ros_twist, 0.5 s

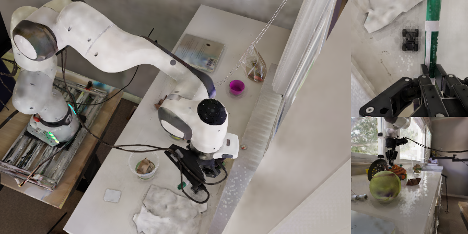R 625 -85 64, 0 0 -100, -85 52 0, 16. Camera 679 -485 1009, -18 50 -85, 94 33 0

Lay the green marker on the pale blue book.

twist: {linear: {x: -0.066, y: 0.024, z: 0.108}, angular: {x: 0.01, y: 0.00, z: -0.14}}
gripper: {position: 0.000}
